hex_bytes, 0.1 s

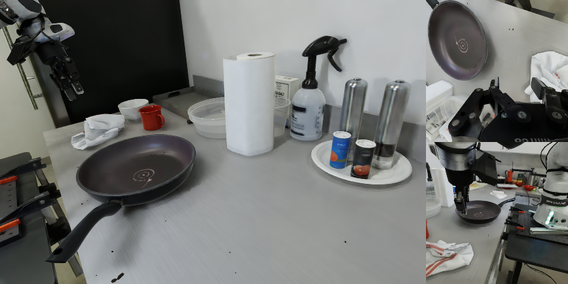R -454 184 789, 34 92 -20, -76 40 52, 61. Camera 384, -4 44 90, 100 8 0

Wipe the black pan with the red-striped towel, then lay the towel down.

7569178148687F17D74BA
